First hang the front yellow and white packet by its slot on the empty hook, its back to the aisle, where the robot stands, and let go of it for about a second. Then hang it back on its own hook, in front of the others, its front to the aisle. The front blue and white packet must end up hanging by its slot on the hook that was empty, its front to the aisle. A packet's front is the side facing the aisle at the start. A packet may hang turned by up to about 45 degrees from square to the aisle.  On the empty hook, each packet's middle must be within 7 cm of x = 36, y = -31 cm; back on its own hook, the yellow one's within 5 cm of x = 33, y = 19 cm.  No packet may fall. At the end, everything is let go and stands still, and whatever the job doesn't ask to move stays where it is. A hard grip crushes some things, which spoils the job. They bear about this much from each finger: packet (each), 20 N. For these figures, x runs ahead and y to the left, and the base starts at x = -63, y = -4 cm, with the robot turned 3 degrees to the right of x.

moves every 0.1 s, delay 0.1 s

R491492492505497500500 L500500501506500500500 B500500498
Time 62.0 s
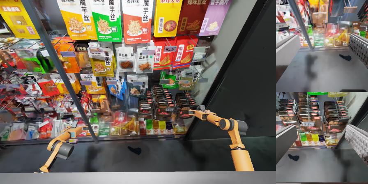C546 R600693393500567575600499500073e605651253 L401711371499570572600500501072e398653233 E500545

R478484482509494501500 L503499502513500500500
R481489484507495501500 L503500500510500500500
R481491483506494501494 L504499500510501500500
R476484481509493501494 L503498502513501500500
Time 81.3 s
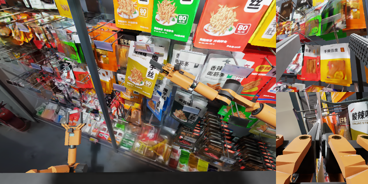C546 R515587380418481554550523583002e651607298 L402670372499441581600500502072e403648275 E500545

R499519497
R497520494
R496519491500501500500
R495514480501505499500
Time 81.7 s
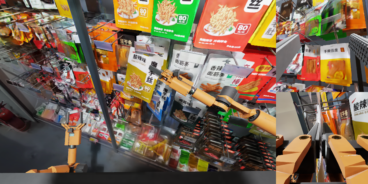C546 R514593378419481555550524583002e649613294 L402670372499441581600500502072e403648275 E500545

R493509470502508498500
R494508475501506499500
R501510475501507499500e487531465
R507513471502510497500e485534454
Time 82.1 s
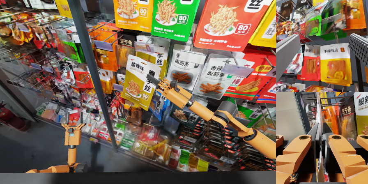C546 R512597367424481562558520579002e642630280 L402670372499441581600500502072e403648275 E500545

R507510477502509496500
R512513479500508497500
R519516478501510496500
R520517478501511496500e481524439
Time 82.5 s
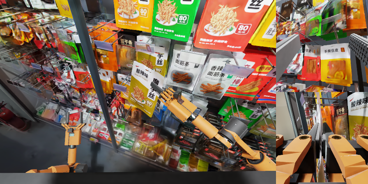C546 R518603356433483573572513569002e636642259 L402670372499441581600500502072e403648275 E500545

R520517478501511496500e479520435
R521519478500511497500
R522518478500511496500
R513511486500507497500
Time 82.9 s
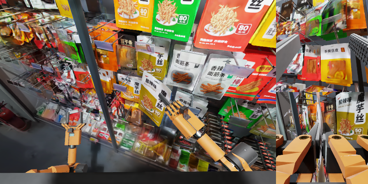C546 R527610347445486582582507556002e629648233 L402670372499441581600500502072e403648275 E500545

R513511487500507498500
R520515481500510497500
R521517478499511496500
R523517479498512498500
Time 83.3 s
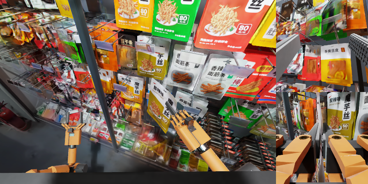C546 R533614341454487588589501546002e621647212 L402670372499441581600500502072e403648275 E500545

R523515478498513499500
R520513481498511498500
R522513481497512499500
R525513480498514499500
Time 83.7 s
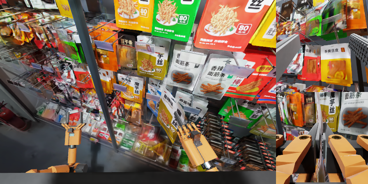C546 R542620332470490595595499530002e603639186 L402670372499441581600500502072e403648275 E500545

R519513484498511500500
R519510485498512500500
R525511481497515500500
R518509486498511500500
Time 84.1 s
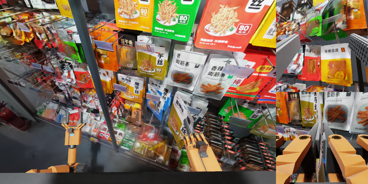C546 R552623325489492599599499511002e583625169 L402670372499441581600500502072e403648275 E500545

R519510486498512501500
R525511482498516501500
R517509487497511500500e473477493
R518509488498511501500e478481497
